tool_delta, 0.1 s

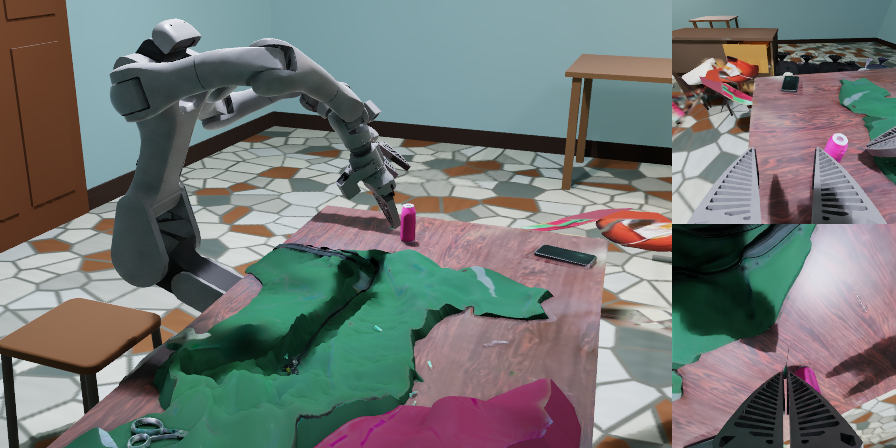R 157 729 2008, 39 89 22, -43 -4 90, 4. L 183 640 2211, 72 58 -38, -47 0 -88, 75. Camera 808, 0 34 94, 100 0 0

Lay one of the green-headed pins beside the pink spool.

R502514521498497491496 L500500500500500500499
